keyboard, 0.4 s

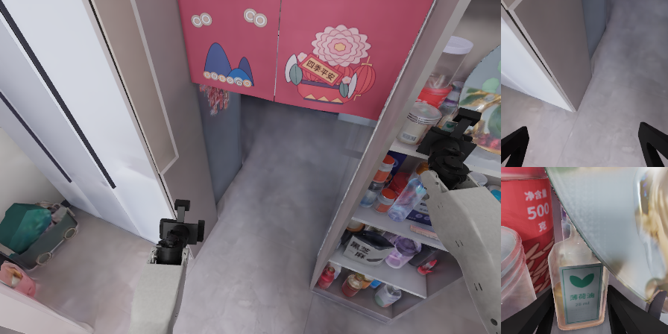R 532 422 536, 52 10 85, 85 0 -52, 43. L -216 737 444, -6 61 79, 99 12 -1, 89. Base. Camera 459, 0 72 69, 100 0 0

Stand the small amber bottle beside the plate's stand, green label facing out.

R> d2 f2 s1 x6
